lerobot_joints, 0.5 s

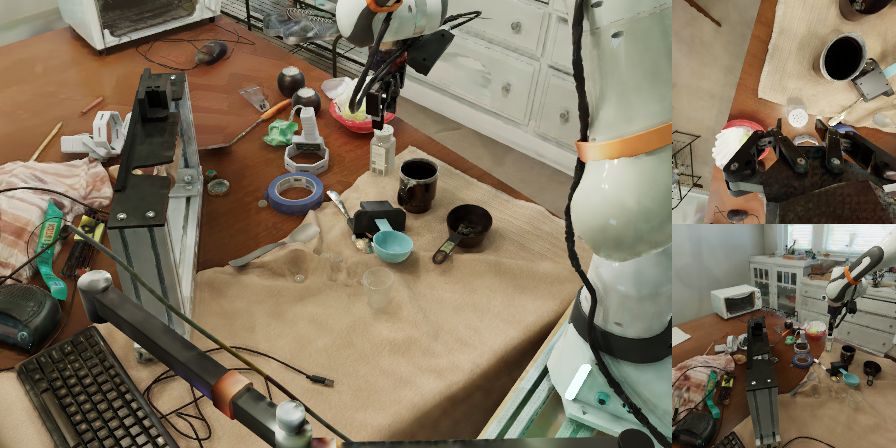R joints -17 35 -11 -104 9 139 -45, 584 -298 130, 1 0 -100, -20 98 0, 61. Camera -118 763 948, 46 -60 -65, -79 -61 0
{"j1.pos": -16.7, "j2.pos": 35.0, "j3.pos": -11.4, "j4.pos": -103.8, "j5.pos": 8.9, "j6.pos": 138.7, "j7.pos": -44.6, "grip.pos": 70}

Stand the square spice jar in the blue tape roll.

{"j1.pos": -16.2, "j2.pos": 34.6, "j3.pos": -11.8, "j4.pos": -103.2, "j5.pos": 8.1, "j6.pos": 136.5, "j7.pos": -42.9, "grip.pos": 70}
